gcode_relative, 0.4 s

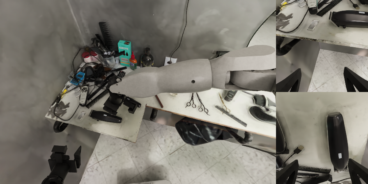R 509 146 102, 8 19 -98, -86 51 3, 74. L 331 340 71, 86 -8 -51, -14 -99 -7, 64. Base. Head -5 56. Camera 166 55 726, 56 -5 -83, -9 -100 0

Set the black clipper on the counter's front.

T1 G91 G1 X-13.8 Y50.3 Z9.1 A0.3 B-2.2 C10.1 S74.7
T2 G91 G1 X0.0 Y0.0 Z0.0 A0.0 B0.0 C0.0 S64.0
M100 (base) 0.0 0.0 0.2
